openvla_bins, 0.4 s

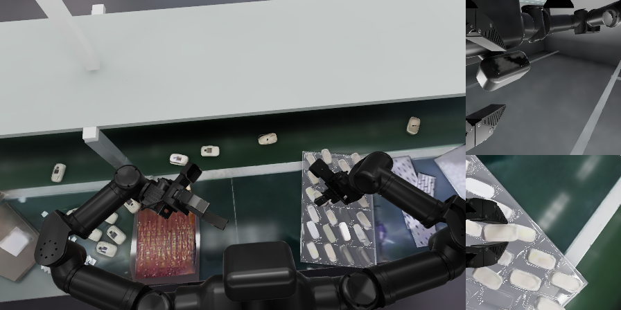R 344 167 1218, -9 32 94, 72 -63 28, 32. L -34 153 756, 75 24 -62, -42 -55 -72, 95. Camera 1265, -1 -35 -94

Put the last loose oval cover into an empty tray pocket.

177 147 102 123 157 170 50 128 128 128 128 128 128 224
